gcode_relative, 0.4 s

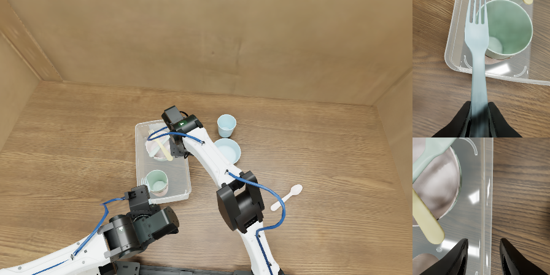R 407 46 107, 19 6 -98, 24 -97 -2, 30. L 181 127 140, 56 8 -82, 35 -93 14, 16. Camera 19 -40 924, 48 1 -88, 7 -100 2

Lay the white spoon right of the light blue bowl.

T1 G91 G1 X-18.2 Y-39.3 Z21.6 A-1.1 B0.9 C-6.0 S30.3
T2 G91 G1 X0.0 Y0.0 Z0.0 A0.0 B0.0 C0.0 S0.0
